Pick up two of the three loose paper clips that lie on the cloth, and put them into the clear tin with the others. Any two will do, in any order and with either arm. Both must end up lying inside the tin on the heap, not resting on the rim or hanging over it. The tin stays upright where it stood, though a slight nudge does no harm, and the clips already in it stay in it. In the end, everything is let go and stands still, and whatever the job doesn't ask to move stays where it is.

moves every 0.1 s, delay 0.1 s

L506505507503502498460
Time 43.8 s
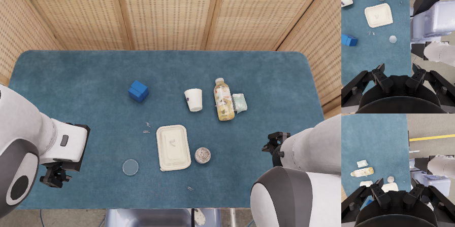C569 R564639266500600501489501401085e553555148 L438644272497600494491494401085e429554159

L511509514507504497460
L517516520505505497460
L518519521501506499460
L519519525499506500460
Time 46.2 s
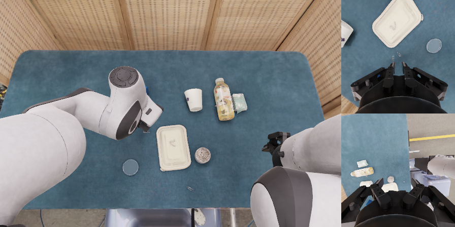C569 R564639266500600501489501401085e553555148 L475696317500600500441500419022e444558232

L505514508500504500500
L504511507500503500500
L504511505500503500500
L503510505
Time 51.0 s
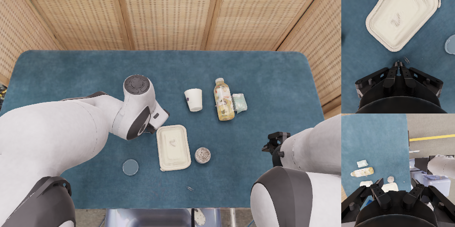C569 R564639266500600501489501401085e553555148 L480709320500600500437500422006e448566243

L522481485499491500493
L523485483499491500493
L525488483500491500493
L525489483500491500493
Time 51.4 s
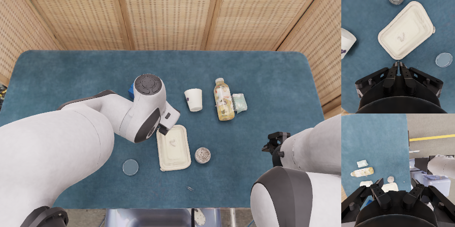C569 R564639266500600501489501401085e553555148 L489702314500600499448499415006e450562237

L526491482500492500493
L526492483500492500493
L526494482500491500493
L526495482499491500493
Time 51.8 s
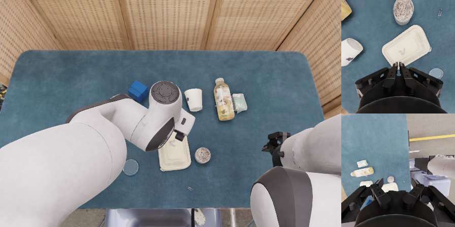C569 R564639266500600501489501401085e553555148 L500698307499600500459500409006e453560232

L527496482500491500493
L526497483500491500493
L527498482500492500493
L526498483500492500493
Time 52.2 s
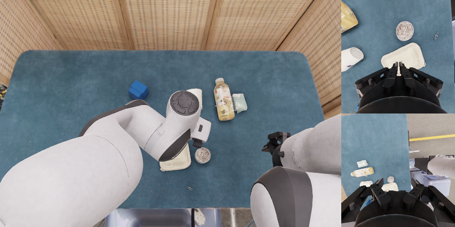C569 R564639266500600501489501401085e553555148 L512697299500600500471500404006e456560229

L527499484500491500493
L528501483500491500493
L526503484500492500493
L522504487500493500493
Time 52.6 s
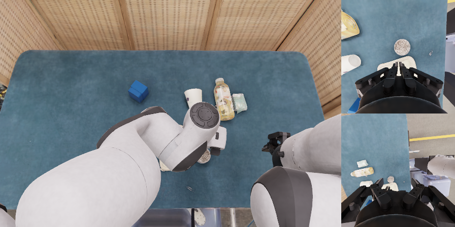C569 R564639266500600501489501401085e553555148 L523697292500600500484500401006e460560227

L516503492500495500493
L513504494500495500493
L510504495500495500493
L509504495500496500493
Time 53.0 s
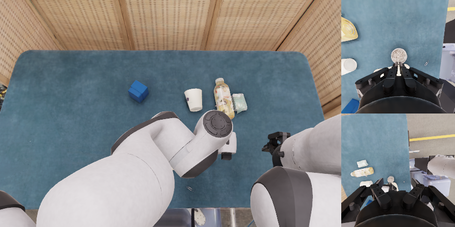C569 R564639266500600501489501401085e553555148 L529698288500600500492500400006e463561227

L508503497
L506502498500498500493
L505504499500497500493
L503506499500497500493
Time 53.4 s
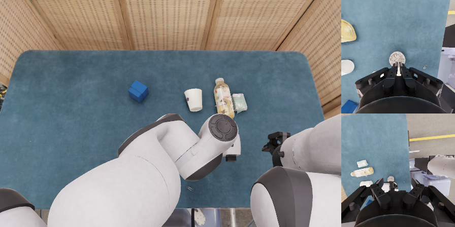C569 R564639266500600501489501401085e553555148 L532700286500600499496499400006e465562227

L504507499500497500493
L503506499
L502502500
hold
